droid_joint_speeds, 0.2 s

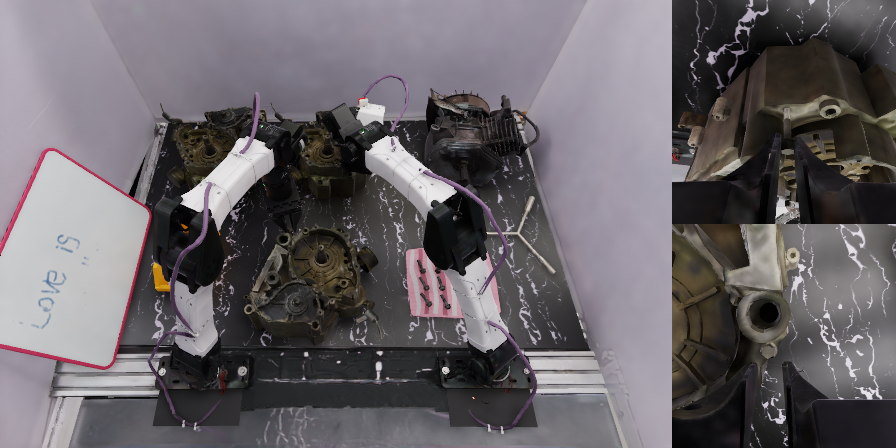R joints 36 131 124 -54 31 43, 479 -43 131, 65 -17 -74, -26 -97 0, 20. L joints -26 113 104 -83 1 -44, 297 127 138, -3 -1 -100, 33 -94 0, 9. Camera -183 18 949, 51 0 -86, 0 -100 0

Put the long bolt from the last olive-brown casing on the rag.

[-0.02, 0.04, 0.00, 0.05, -0.01, -0.02, 0.77, 0.00, 0.00, 0.00, 0.00, 0.00, 0.00, 1.00]
